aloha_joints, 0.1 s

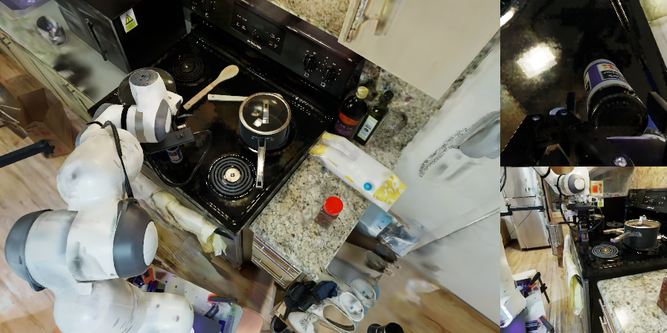R joints 21 2 3 -127 0 129 -19, 487 216 53, 0 0 -100, -70 72 0, 72. Camera 76 -239 1007, 42 17 -89, 39 -92 1
[0.369, 0.034, 0.049, -2.216, 0.004, 2.259, -0.331, 0.82]

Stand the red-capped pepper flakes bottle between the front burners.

[0.368, 0.025, 0.051, -2.214, 0.002, 2.251, -0.329, 0.81]
